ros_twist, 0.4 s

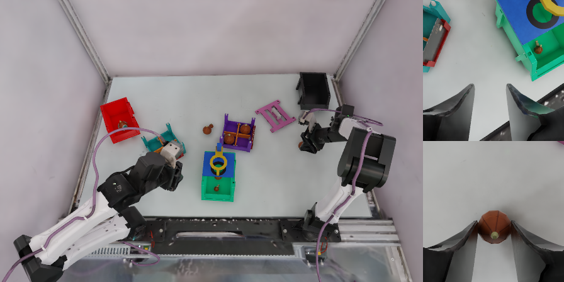R 342 -336 42, 34 57 -75, 84 -53 -2, 38. L 162 158 159, 62 -45 -64, -54 -84 6, 35. Camera -174 13 968, 50 3 -87, 1 -100 -3

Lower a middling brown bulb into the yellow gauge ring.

right_twist: {linear: {x: -0.143, y: 0.174, z: 0.121}, angular: {x: -0.22, y: 0.16, z: 0.04}}
right_gripper: {position: 0.000}
left_twist: {linear: {x: 0.000, y: 0.000, z: 0.000}, angular: {x: 0.00, y: 0.00, z: 0.00}}
left_gripper: {position: 0.035}
